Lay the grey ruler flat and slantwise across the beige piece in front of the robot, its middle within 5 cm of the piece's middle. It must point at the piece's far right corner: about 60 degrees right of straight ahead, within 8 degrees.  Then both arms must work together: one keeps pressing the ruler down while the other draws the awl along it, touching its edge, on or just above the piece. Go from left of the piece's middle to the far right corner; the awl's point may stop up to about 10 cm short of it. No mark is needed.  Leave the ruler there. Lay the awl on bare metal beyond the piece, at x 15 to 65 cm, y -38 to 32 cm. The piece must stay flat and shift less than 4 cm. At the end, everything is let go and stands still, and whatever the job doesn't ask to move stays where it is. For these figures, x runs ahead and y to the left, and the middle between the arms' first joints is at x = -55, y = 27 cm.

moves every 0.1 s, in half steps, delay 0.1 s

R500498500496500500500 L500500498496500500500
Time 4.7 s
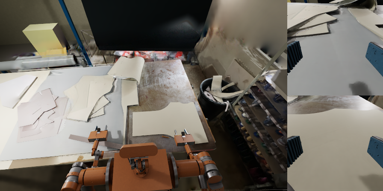C550 R583803384493539592600500508089e605781239 L387795395494534594600500506088e394793250

R504496500494502500500 L498496494492500499500
R502490502486504499500 L497492488480500499500
R500488500476504498500 L495490482470498496500
R494474504468506500500 L493480478462500496500
R486472503460508499500 L494480472450502497500
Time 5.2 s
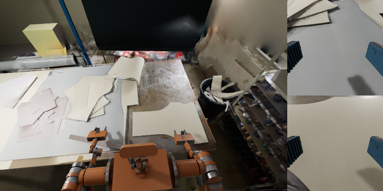C550 R581803382495556583600501506089e598786249 L387796390495554584600500506088e386793260

R476466506458516499500 L492474471450514497500
R468464506458524497500 L492474473452524495500
R454464505462538498500 L484478473464540500500
R450472503464550496500 L488482473478554497500
R442478500472558496500 L484494465490566495500
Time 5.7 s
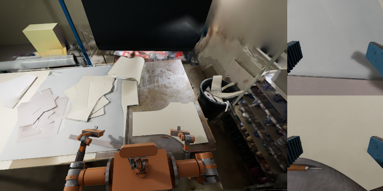C550 R573797380517587546597494475089e569793294 L386792380518586549596495473088e358783288

R444486498478568495500 L484498465501578492500
R444494492488570495500 L483508461507580490500
R446498492498572494500 L484510463513580487500
R449506489505570488500 L487516461511580487500
R451510489511566483500 L486518463511580487500
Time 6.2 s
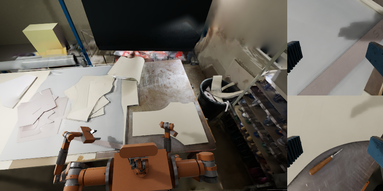C550 R559795378545588516557486419089e543783311 L384794369557579523546493411088e337769283

R451516487515564479491 L490518467511576487494
R451520485516564477491e465474516 L492520469509572487494
R455522485515560479486e476476530 L493516478509556489495
R460520491515556479489 L497510484507542492500
R468516492511544483485 L501508490504528496500
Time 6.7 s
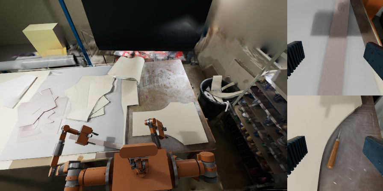C550 R546801374566575494497495400072e532776314 L381799360568572488484499401081e331761292

R476514492507534486489 L502504498502514496500
R486510495505522492495e506492530 L502502498500506498500
R492504497502512496500e518502525
R502502502502506496500
R504502502
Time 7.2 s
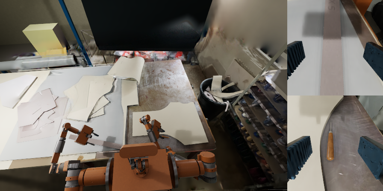C550 R541802372569571484478499402062e529772320 L380799360568571484478500403081e331760295

R504502500
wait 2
R504502500
hold
R506510500500500500466
R512518503500498500466 L502500500
R522536503500496500477 L506500500
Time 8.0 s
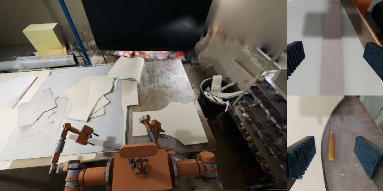C550 R543804373569571485479500402040e531773320 L381799360568571484478500402081e331761295

R530554504500496500489e537528492 L508500501
R526552500e536526496 L512508501
R524544500 L514518501500498500500
R510526497 L520538499
R504508494 L524556496
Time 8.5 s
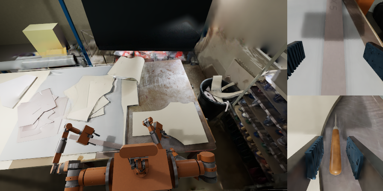C550 R548815373569571486481500402030e536778319 L383802360568571485479500402081e333762295

R502506496 L520554495
R500506496 L516546495
R500510498 L510532497500500498490
R500516500e514506505 L504520498500500498490
R500514500e516506507 L502512500500500500486
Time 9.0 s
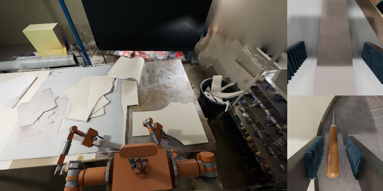C550 R548818373569571486480501402030e537778318 L387814360569571485479500402073e337768293

R504508502 L502506500500500500490
R500504500500498500472 L500504500500500500460
R500502500500498500472 L500502500500500500460
R506506494498500500482 L500500500500500500460
R500502496498500500487 L500500500500500500460
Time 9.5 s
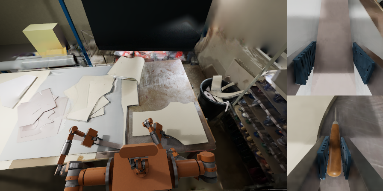C550 R548818373569571487480502402015e538779319 L387815360569571485479500402046e338768293

R500502498498500500487 L502500500500500500460
R500502498500500500487 L500500500500500500460
R500492498 L500496500
R502480498 L500490500
R501452508 L500480500502500502490
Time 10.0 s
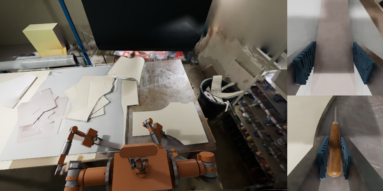C550 R548817372569571486481499402015e538778320 L388815360569571485479500402046e337768293

R499426516 L500470500
R498420534 L500468500500500504490
R497420546e504468566 L500470500
R498442536e506474555 L500478502
R500468526 L498488502502500502490
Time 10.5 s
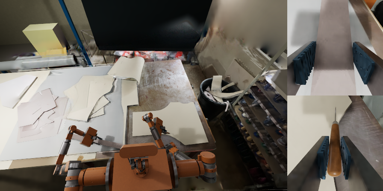C550 R547799379569571486480500402015e538774329 L388808359567572485479500402046e336766294

R501486510 L498494500
R500496502
hold
hold
R502500502 L510500503
R504500502 L518500505500498500490
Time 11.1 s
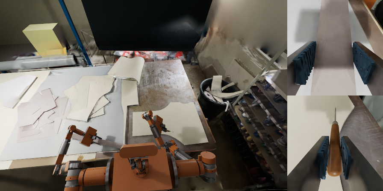C550 R548796381569571486481500402015e539772332 L388807360567573486479500402046e336766294

R506500506 L541500511500494500490
R509500511 L563500518500490500490
R513500517498496502490 L591498524500488498490
R515500521496492502490 L612498529500486498490
R517496523494480504490 L628498534500484498490
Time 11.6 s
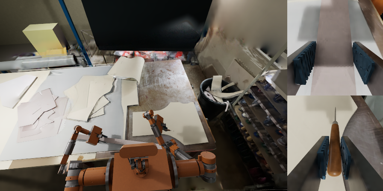C550 R550796384569571487484498401015e541772334 L407807365567574493490499401046e346773297

R519494523492470505490 L636498537500482500490
R519492519490460505490 L640498537500482498490
R519490517486450507490 L640496537500482498490
R519490513483444509490 L640496535500482498490
R519490509481442511490 L642496535502482498490
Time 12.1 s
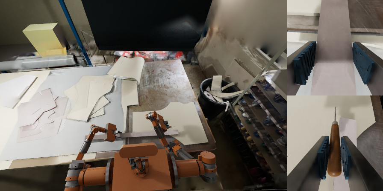C550 R555794390565576507527486405015e550777333 L444807376567574506509499400046e369784305

R522490503481440509490 L642498535500480498490
R522488499483440509490 L640496535500482498490
R522488495481440511490 L640496535500482498490
R523488491481440511490 L640496537500482498490
R523488487483440509490 L642496535500482500490
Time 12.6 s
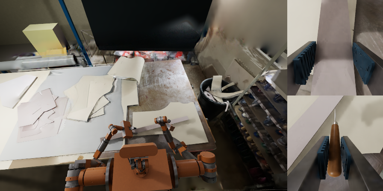C550 R559791389546585526578476442015e565782332 L481807387565574520529500404046e400788312

R523488483483440509490 L640496535500482500490
R524488477481440511490 L642494533500482498490
R524488475481440511490 L640496535500482498490
R524488475483446509490 L632496533500484498490
R522488477485448509490 L622496530500484500490
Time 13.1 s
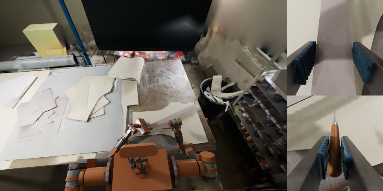C550 R564788382519594529598480500015e580784333 L518807398560573532546501411046e429783316

R517490483488458507490 L599500523500486500490
R515492487490470505490 L577504517500490498490e538470525
R509496493494480504490 L547518511e506482526
R506498496498490502490 L523528510500498502490
R504498498 L510534503
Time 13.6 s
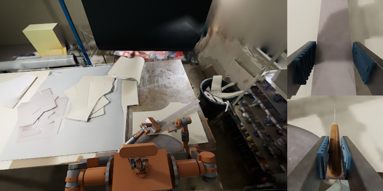C550 R567787379507597524595486529015e587783334 L536811403557573537554501416046e441777320

L502532498e481504509
L500522500e477504513
L498514502
L498506500
hold
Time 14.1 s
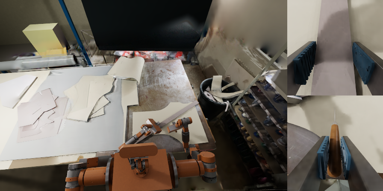C550 R567787379507597524595486529015e587783334 L536816403557574537554500416046e439777321

hold
hold
L500500500500500500516
L500500500500500500516
L500500500500500500513
hold
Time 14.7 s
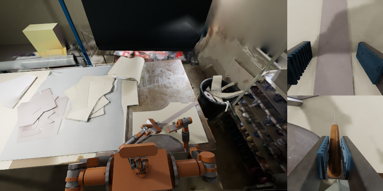C550 R567787379507597524595486529015e587783334 L536816403557574537554500416061e439777321

hold
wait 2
R498500500 L498490500
R496500500 L498480498
R484500497 L483468489500506500500
R470500494 L467458482500512498500
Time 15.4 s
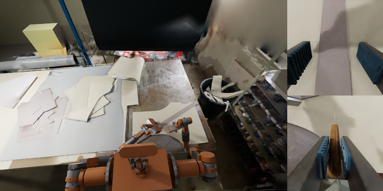C550 R566787378507597524595486529015e585783334 L535812401558573535552500414062e436778322

R450504491 L446474472502526498486
R435508490 L428492461502538498486
R417516485 L426500467502540498480
R405522482 L434502472502540498484
R413534482 L453504483502528498479
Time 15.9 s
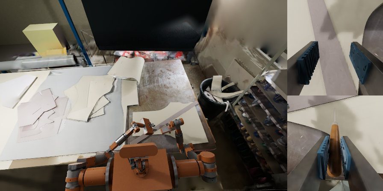C550 R547789375507596525595486528015e575785331 L519808391569571514520500402036e419780326

R425542485 L472506494502514500484
R447544488 L488514497500506500493
R463544490 L498518500
R480538493 L500520498
R492530495 L498522500
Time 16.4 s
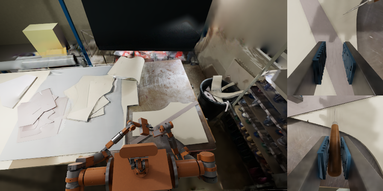C550 R534800373507597525595486529015e567788322 L516811391570571510513501401021e412780329

R498518498 L500516500
R500510498 L500508500
R500504500
hold
hold
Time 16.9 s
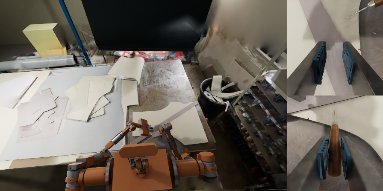C550 R534803373507597525595486529015e568789319 L516813391570571510513501401021e412780328

hold
R500502500500500500505 L500502500
R498504502 L500504500
R498508504 L500510500
R496512504 L500516500
R498514506 L500516500
R499514508 L500512500
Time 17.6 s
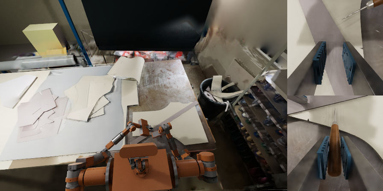C550 R533805374507597525595486529015e568789319 L516816391570571510513501401021e412781327

R503510508 L500508500
R508508507 L498506500
R513506509 L498502500
R519504513
R523502516
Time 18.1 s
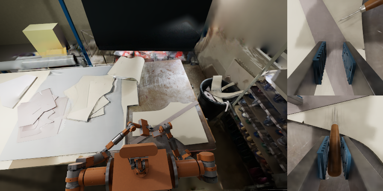C550 R535807376506597525595486530015e571790319 L516816391571570510514501401021e412781327

R527502518
R531502522
R535502522
R538502525
R538502527
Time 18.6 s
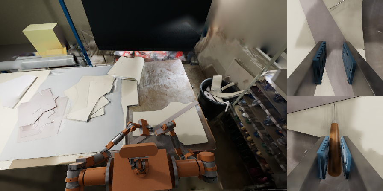C550 R544808382506597524594486530015e576789321 L516816391571570510514501401021e412781327

R538502527
R538500527
R538500527
R538502527
R538502527
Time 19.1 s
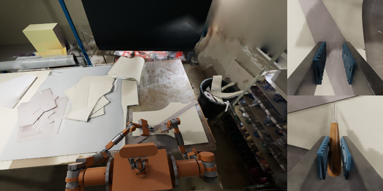C550 R554808389506597524594486530015e583788324 L516816391571570511514501401021e412781327

R540500527
R538500527
R538500527
R538500527
R538500527
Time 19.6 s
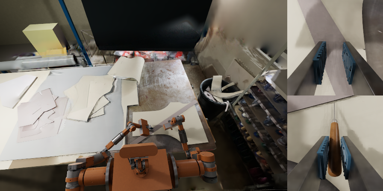C550 R563808395507597524595486529015e590787327 L516816391571570511514501401021e412781327

R538502527
R538502527
R538500527
R538500527
R538500527
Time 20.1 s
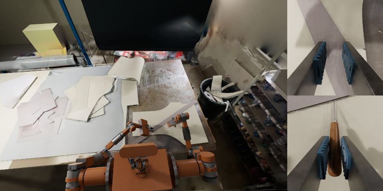C550 R574809404507597524595486529015e596785330 L516816391571570511514501401021e412781327

R538500527
R538500527
R536500526
R538500527
R538500527
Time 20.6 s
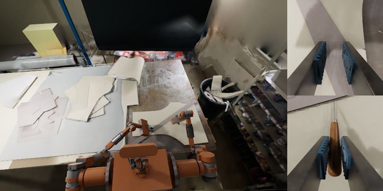C550 R583809410507597524595486529015e601782332 L516816391571570511514501401021e412781327

R538500525e509492509
R538500525
R536502526
R538500527
R538500527
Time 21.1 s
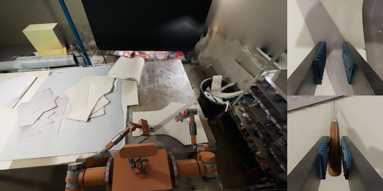C550 R595809418507597524595486529015e606779336 L516816391571570511514501401021e412781327

R538500527
R536500526
R536500526
R538500527
R538500527
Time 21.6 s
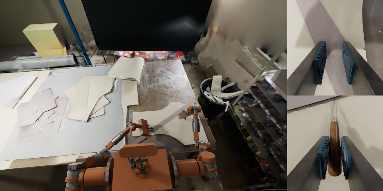C550 R605809425507597524595486529015e610775340 L516816391571570511514501401021e412781327

R538500527
R538500525
R536500524
R536500526
R538498527
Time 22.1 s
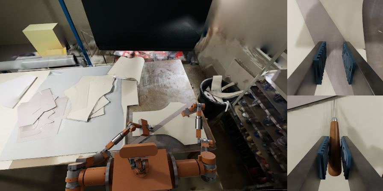C550 R614810432507597524595486529015e614771343 L516816391571570511514501401021e412781327

R538498527
R536500526
R536500524
R538500525
R538498527
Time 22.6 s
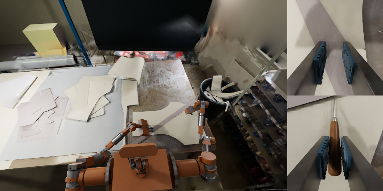C550 R625810440507597524595486529015e617765348 L516816391571570511514501401021e412781327

R538498527
R538498527
R536500526
R532500524
R529498522
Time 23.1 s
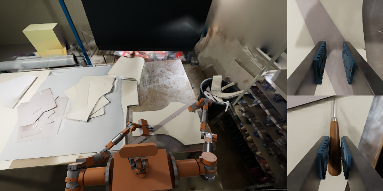C550 R634810446507597525595486529015e620759353 L516816391571570511514501401021e412781327

R527498522
R521498519
R517500517
R513500513
R509498511
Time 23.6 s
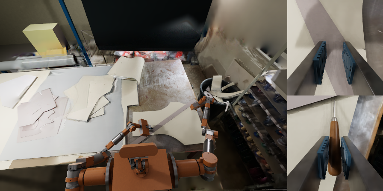C550 R640810451506597525595486529015e621753358 L516816391571570511514501401021e412781327

R505500508
R504500504
hold
hold
hold
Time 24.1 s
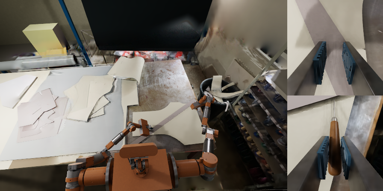C550 R641810453506597525595486529015e621752358 L516816391571570511514501401021e412781327

hold
R504498494
R509496487
R509488485 L500500500
R507480484 L500498500
R484472497504500502500 L500482498
R463466508506500502500 L500468498
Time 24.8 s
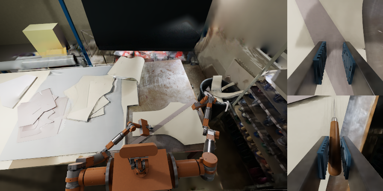C550 R643806450506597525595486529015e622753357 L516816391570570510513501401021e412781327

R433478516508500505500 L490452495500500500508
R410492520510498507500 L483440491500500500508
R386500523511496509500 L471448484500500498520
R368502527515498509500 L462460475500500498517
R358504529515498511500 L456478473500498500524
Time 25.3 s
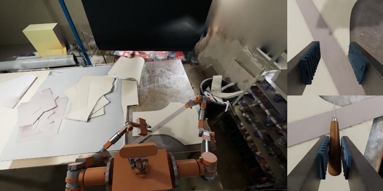C550 R616802456500593536595489528015e612759356 L509804386570571509513501401046e407781327

R356502529515496511500 L456492473500498500517
R358502529515496511500 L467498478500500500525
R358502529515498511500 L477498486500500500517
R356504529515498511500e418520495 L488498493500498500517
R354508529515496511500 L496498498500498500509
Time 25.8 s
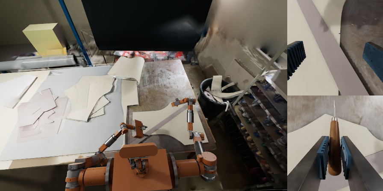C550 R582802464491587548596494529015e595766355 L501803382569571510513501401082e400783324

R356518527513496511500
R360526525513498509500
R378538522511498509500
R395546517509496509500
R425548511508498507500
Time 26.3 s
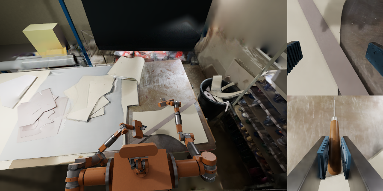C550 R544808472481577561595499531015e576769353 L501803381569571510513501401088e400783323

R447548507504500504500
R470540502
R488530499
R496518500
R500510500
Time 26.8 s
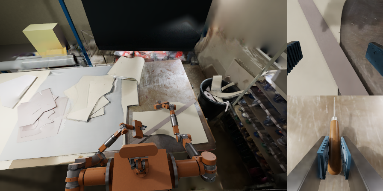C550 R536818473480575562595501530015e571770351 L501803381569571510514501401088e400783323

R500504500
hold
hold
hold
R500502500502500500522
R500502500502500500522
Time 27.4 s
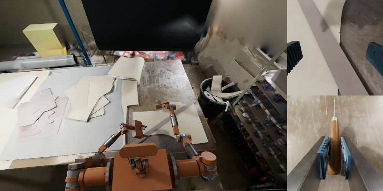C550 R536818473480575563595501530023e571770351 L501803381569571510514501401088e400783323

R500500498500498500514
hold
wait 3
R500496500
R500490502
R500478500
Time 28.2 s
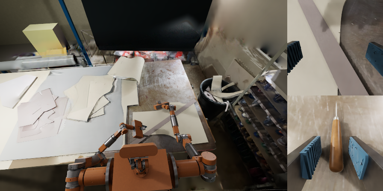C550 R536819473479576562595500531036e571770351 L501803381569571510514501401088e400783323

R500468500
R503454492500500500509
R505446482500500500509
R515454461500500500520
R522462439500500500517
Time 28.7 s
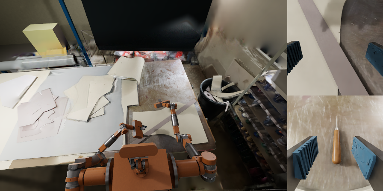C550 R537806468479576562595500532054e572772348 L501803381569571510514501401088e400783323

R523478431502502500525
R523488431502500500518
R515498451500500500517
R510502473500500500509
R503500488
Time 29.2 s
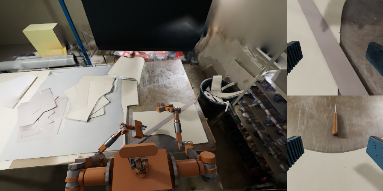C550 R542803454479575562595500531088e575780339 L501803381569571510514501401088e400783323

hold
hold
hold
hold
hold
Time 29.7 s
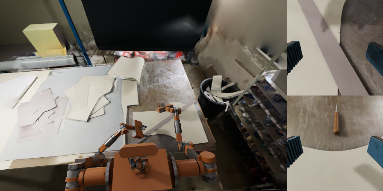C550 R542803453479575562595501531088e575780338 L501803381569571510514501401088e400783323

hold
hold
hold
hold
hold
